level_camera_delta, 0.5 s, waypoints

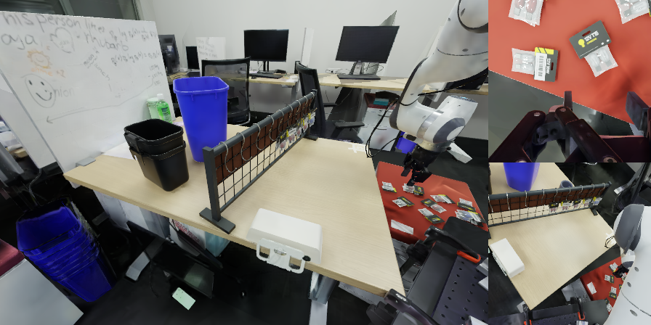R 682 512 652, -1 100 9, -22 9 -97, 58. Camera 460, -1 54 84, 100 1 0

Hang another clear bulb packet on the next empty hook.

R522537478489476498499
